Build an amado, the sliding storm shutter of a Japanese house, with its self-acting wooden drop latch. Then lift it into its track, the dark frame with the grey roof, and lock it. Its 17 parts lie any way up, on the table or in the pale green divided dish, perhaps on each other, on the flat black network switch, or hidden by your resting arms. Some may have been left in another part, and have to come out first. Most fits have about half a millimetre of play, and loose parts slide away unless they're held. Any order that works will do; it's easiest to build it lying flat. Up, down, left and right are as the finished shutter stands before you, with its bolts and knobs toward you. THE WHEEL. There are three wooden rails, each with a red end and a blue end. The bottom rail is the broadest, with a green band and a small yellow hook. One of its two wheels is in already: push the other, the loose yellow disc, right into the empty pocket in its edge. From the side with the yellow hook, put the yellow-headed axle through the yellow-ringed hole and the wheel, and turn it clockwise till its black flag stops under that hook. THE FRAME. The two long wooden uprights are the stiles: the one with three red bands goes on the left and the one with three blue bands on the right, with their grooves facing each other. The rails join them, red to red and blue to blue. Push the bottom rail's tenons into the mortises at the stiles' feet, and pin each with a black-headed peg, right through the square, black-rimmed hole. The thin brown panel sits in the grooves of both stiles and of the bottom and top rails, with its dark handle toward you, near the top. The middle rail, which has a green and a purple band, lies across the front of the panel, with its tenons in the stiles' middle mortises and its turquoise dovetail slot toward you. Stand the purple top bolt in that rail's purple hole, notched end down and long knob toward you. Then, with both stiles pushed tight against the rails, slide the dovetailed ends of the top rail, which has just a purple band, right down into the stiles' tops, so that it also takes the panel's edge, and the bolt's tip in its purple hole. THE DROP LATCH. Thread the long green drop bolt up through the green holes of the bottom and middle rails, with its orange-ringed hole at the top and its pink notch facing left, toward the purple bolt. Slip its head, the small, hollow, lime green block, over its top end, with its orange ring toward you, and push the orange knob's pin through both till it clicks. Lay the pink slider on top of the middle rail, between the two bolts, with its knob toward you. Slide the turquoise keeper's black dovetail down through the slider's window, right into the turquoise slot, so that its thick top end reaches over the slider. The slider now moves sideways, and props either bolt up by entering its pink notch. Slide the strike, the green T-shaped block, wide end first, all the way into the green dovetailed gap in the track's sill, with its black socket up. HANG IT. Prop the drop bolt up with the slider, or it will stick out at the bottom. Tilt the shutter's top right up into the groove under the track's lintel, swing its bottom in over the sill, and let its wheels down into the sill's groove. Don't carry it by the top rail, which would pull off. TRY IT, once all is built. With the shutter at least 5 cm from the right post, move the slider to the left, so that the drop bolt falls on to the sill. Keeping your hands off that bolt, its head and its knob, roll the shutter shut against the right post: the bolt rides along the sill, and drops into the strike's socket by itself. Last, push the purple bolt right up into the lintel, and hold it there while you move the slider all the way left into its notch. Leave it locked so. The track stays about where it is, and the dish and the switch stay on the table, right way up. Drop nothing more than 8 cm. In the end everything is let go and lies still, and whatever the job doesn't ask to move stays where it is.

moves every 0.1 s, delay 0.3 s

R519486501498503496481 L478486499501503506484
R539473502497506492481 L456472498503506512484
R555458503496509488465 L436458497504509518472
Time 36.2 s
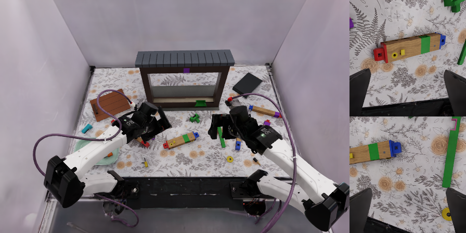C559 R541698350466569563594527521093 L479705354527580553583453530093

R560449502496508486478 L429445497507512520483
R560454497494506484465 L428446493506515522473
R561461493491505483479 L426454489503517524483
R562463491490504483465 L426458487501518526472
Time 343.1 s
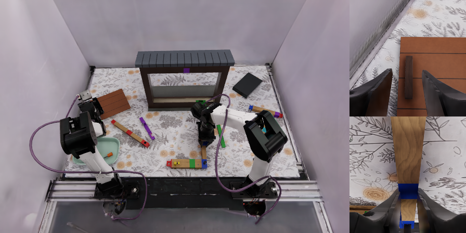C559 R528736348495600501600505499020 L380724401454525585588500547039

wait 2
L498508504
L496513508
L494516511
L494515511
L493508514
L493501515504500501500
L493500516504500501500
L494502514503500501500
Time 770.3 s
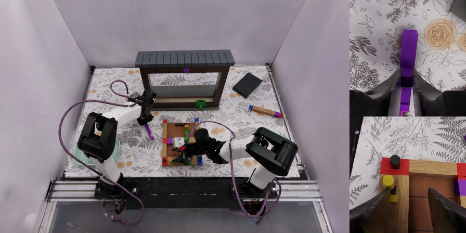C559 R488727331408538498494493600048 L452734381476588542585499553014

R504506499 L501483500
R504506498 L501475500
R503506499 L501467501
R503506499 L502469504
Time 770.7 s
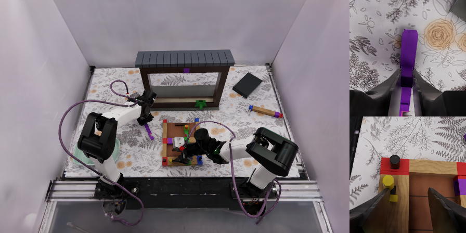C559 R488727331408538498495493600048 L451734381476588541585499553014

R504506499 L502477503
R504506499 L501487500
R503506499 L501492500
R503506499 L502491502
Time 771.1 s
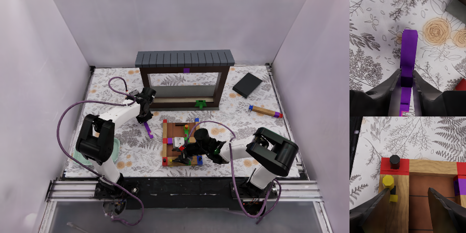C559 R488727331408538498495493600048 L451728381476588542585499553014

R503506499 L502491503
R504506499 L502493503
R504506499 L502496502
R504506499
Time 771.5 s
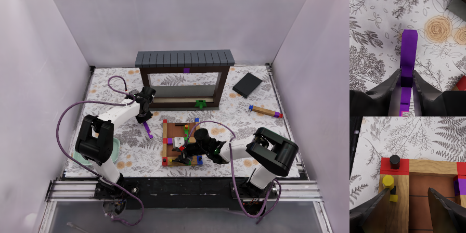C559 R488727331408538498495493600048 L451727380475588541585500553014

R503506498
R503506498
R503506499
R504506500
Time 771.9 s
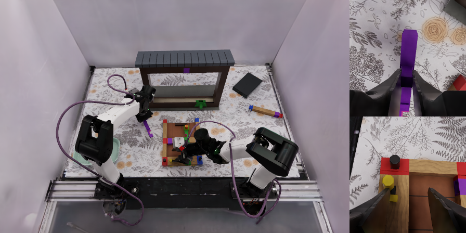C559 R488727331408538498495493600048 L451725381475588541585499553014

R502506499
R500507498
R498508498
R497508500499502499500
R497508500
R497508500
R498509499
R498509499
R498509499
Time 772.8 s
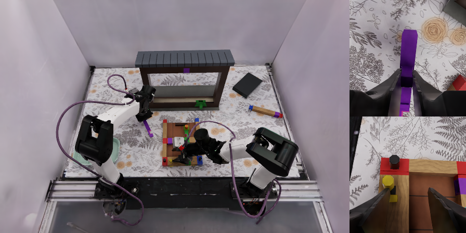C559 R488727331408539499496494600048 L451725381476588541585499553014

R498509499
R498509499
R498509499
R497510499
R497511499
R497511499
R498511499
R498510499
R498511499
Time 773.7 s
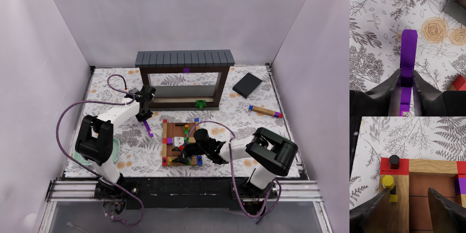C559 R488727331408538499497494600048 L451725381476588541585499553014

R498511499
R498510499
R498510499
R499511499
R500507499
R501504498
R501504498
R500503499
R500503499
R500503499
R499503499
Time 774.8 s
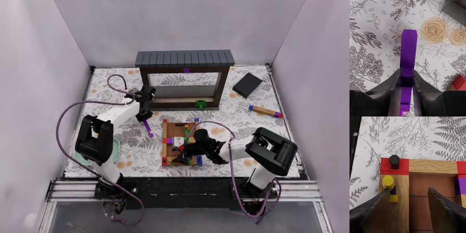C559 R488727331408538499497494600048 L452725381476588541585499553014

R500503499
R500503499
R500503499
R499504499
R498505498
R497507498
R497508498
R497508498
R498509497
R497509498
R497509498
R498509498
R498509498
R498509498
R498509498
R497509498
R497510498
R497510498
R497510498
R497510498
R497510498
R497510498
R497510498
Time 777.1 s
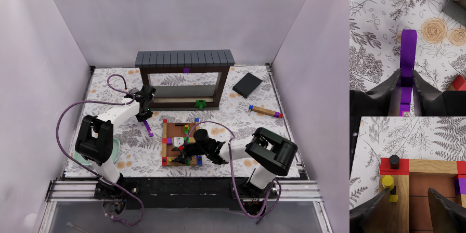C559 R488727331408538500497494600048 L452725381476588541585499553014

R497510498
R497510498
R497510498
R497510498
R497510498
R497510498
R497510498
R497510498
R497510498
R497510498500499498460
R497510498500499498460
R498510500500500498462
R500509507501503498491
R500509509502503498500
R500509509502503498500
